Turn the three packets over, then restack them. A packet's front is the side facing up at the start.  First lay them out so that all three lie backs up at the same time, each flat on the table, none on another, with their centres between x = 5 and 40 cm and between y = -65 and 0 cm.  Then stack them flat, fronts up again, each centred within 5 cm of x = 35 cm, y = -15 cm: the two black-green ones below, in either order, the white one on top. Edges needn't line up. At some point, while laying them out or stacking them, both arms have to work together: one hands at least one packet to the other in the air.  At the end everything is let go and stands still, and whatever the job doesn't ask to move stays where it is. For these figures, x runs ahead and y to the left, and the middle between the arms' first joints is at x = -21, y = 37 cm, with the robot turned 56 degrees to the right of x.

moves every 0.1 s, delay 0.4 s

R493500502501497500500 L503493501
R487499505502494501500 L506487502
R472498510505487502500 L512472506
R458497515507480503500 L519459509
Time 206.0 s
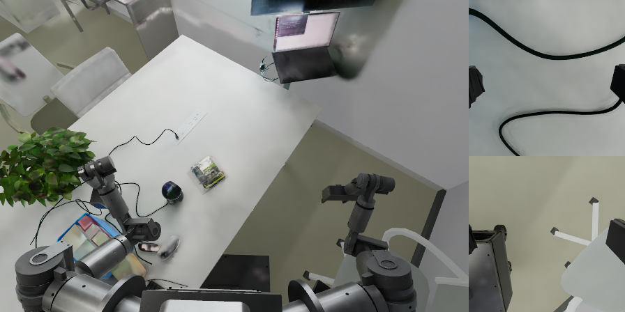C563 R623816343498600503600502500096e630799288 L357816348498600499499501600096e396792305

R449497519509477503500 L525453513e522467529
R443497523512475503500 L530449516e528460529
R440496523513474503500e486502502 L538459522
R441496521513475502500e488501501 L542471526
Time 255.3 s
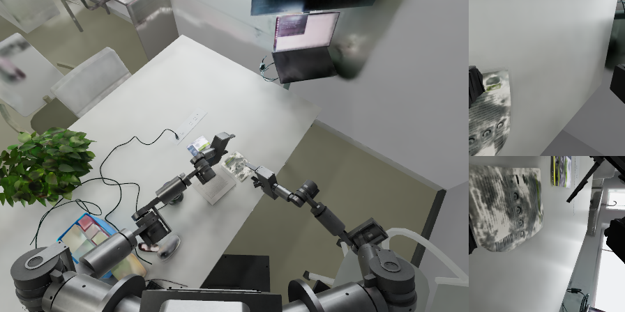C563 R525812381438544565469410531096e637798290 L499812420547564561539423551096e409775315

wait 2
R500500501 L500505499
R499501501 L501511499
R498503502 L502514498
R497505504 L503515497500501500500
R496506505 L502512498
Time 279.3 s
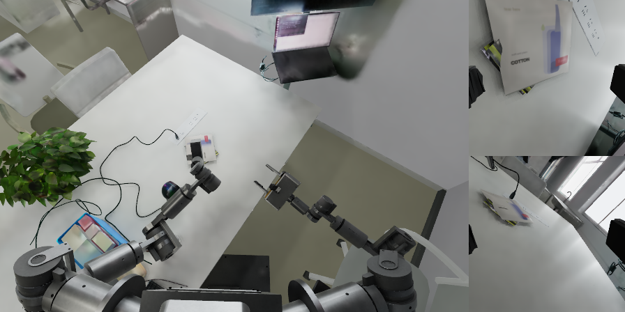C563 R535797372427500569552436556096e661793279 L460796400492579561489439578096e421779301

hold
hold
hold
hold
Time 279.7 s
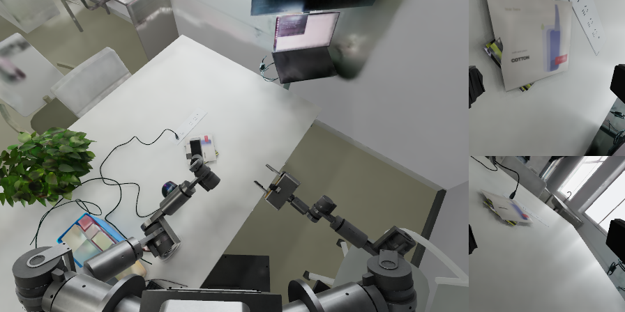C563 R535797372427500569552436556096e661793279 L460795401491579561488438578096e420777304

hold
hold
hold
hold
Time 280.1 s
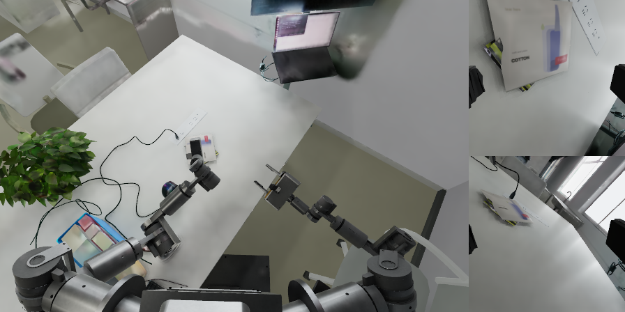C563 R535797372427500569552436556096e661793279 L460795401491579561488438578096e420777304

hold
hold
hold
hold
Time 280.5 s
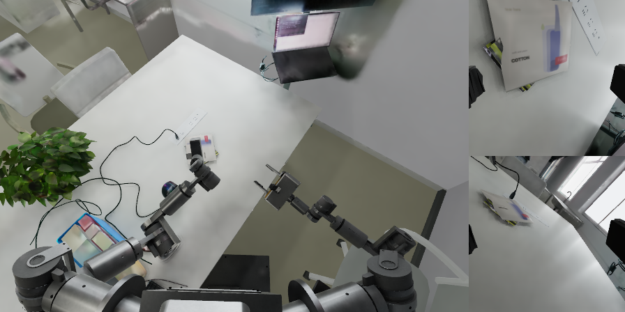C563 R535797372427500569552436556096e661793279 L460795401491579561488438578096e420777304

done
